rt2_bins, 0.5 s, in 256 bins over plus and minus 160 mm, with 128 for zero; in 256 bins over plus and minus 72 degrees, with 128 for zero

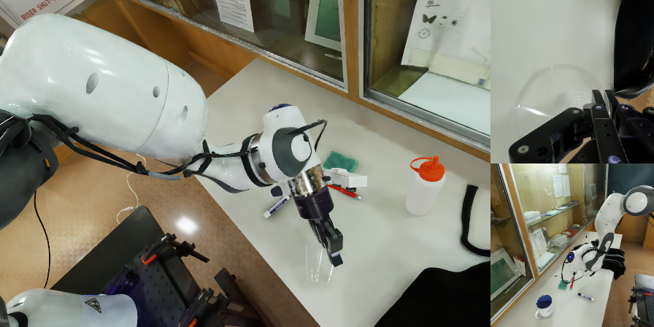R 474 -256 73, -35 -61 -71, -16 -71 69, 7. Camera 380 -383 700, 17 61 -77, 70 -63 -34

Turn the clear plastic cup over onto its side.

0 128 128 128 128 128 128 254
